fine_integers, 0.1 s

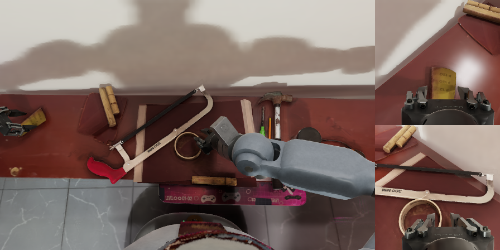R 394 -5 50, 39 41 -83, 73 -69 0, 29. L 429 557 28, 36 -36 -86, -70 -71 0, 60. Camera 109 20 993, 32 1 -95, 4 -100 0
39374,-516,5033,-25684,-11034,-7925,2928,42922,55732,2788,26408,-10779,7131,6042

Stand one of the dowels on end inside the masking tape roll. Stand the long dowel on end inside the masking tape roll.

39268,-4057,8809,-23782,-13231,-7865,2968,42926,52116,6286,27470,-8724,7564,6204
